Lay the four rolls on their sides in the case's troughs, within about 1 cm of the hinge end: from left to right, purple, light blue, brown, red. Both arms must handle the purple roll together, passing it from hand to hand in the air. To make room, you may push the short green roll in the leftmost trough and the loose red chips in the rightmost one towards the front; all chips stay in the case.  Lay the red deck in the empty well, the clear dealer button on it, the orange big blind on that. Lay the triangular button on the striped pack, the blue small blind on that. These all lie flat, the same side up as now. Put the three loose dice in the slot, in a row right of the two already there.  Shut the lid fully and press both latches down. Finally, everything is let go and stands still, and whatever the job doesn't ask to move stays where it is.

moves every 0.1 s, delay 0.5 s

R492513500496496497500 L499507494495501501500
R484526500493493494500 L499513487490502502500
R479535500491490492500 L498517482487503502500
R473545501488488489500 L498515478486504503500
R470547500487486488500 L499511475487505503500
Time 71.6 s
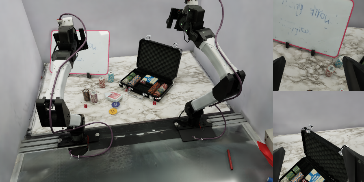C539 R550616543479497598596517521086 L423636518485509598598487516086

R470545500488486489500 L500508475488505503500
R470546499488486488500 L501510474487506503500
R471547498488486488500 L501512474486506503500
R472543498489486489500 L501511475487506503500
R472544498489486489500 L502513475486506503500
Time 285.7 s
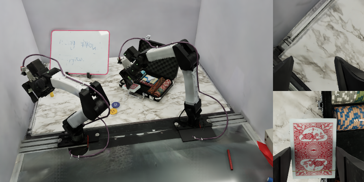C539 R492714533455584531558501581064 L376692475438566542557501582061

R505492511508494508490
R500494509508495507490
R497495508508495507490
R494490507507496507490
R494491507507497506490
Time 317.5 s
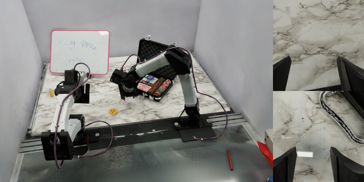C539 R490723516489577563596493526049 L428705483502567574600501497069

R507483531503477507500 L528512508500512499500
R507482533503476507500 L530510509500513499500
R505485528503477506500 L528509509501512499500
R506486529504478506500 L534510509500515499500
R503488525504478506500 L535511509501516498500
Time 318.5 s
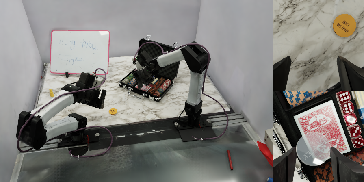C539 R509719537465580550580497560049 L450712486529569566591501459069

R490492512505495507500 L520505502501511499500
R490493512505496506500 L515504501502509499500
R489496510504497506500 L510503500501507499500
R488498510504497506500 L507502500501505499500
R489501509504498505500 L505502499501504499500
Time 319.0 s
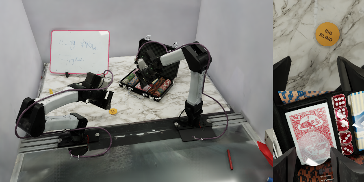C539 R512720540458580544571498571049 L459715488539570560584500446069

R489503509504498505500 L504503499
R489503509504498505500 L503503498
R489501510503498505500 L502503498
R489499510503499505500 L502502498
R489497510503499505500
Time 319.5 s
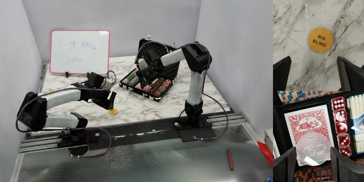C539 R512721541456579543569499573049 L462716489543569558580500440069

R489497510503499505500
R489497510503499505500
R490497509503499504500
R492496507503499503500
R494495505502499502500
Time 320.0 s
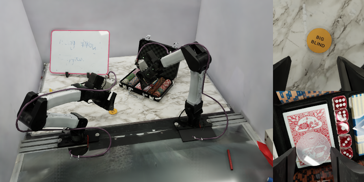C539 R512722540456579543568498573049 L463717488545569557579500438069

R497495503
R498496502
R499497502
R499497502
R499497502
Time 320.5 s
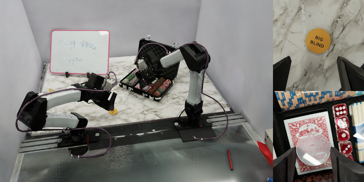C539 R510723542453576544568499573049 L463717488545569557578500438069

hold
hold
R502502498
R502502498
R502502498
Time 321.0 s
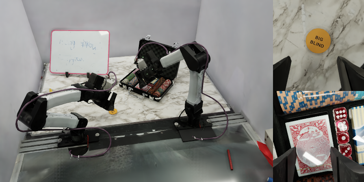C539 R509722543452575545567499574049 L463717488545569557578500438069

R502502498
R502502498
R502502498
R501502498
R501501499
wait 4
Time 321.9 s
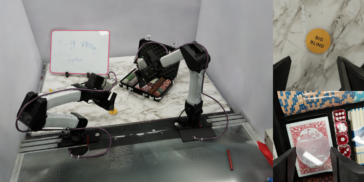C539 R509721543452575545567499574049 L463717488545569557578500438069

R500500500500500500515 L506510505
R500500500500500500515 L512519509
R500500500500500500513 L516525512
L517524514
R500494501502500502500 L514515516503497497500
R500488501503501503500 L513506517505497495500
R503479502505500502500 L510502515505497495500
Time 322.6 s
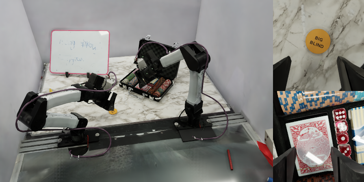C539 R509721543452576544567499574057 L464718488546568557578500437069

R507469502507500502500 L507504511504497496500
R518462502509499497500 L504502508503497497500
R528458502509499493500 L503500507503498498500
R525469502507499492500 L502498506502498498500
R530473501506499488500 L501499504
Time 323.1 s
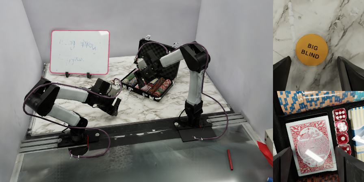C539 R509721543452576545567499574064 L468729490545572553577500436069

R536477499505499484500 L500500503
R538480498505499483500 L500500503
R542474499506499482500 L500500503
R544473499506499481500 L499500502
R542475498505499481500
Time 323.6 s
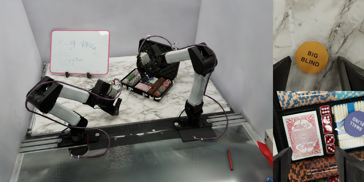C539 R515710544453573550566492575064 L469729491546569555577500436069

R544475498506499480500
R546475496505498479500
R544477497505499481500
R545474498506499480500
R546473497506499479500
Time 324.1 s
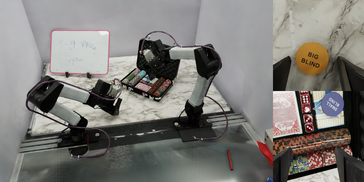C539 R527703544466578552562476575064 L469730492546569556578500437069

R543475497505499480500
R545473497505499480500
R547473497505499479500
R543475497505499480500
R544473497506498479500
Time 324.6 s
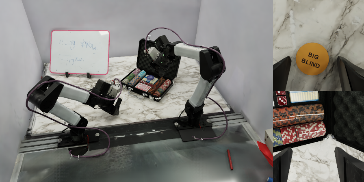C539 R541696544482581556553460575064 L469729492546569556578499437069

R543473497505498480500
R542474497505499481500
R531479498504499485500
R526481498504499487500
R522483498503499488500
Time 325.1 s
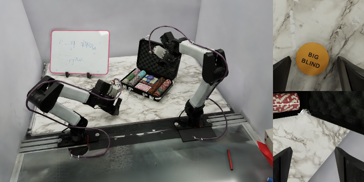C539 R556688543498580560541446573064 L469729492546569556578499437069

R523483498504500489500
R521484498504501490500
R519485498504501492500
R517487498503501493500
R516488498503501493500
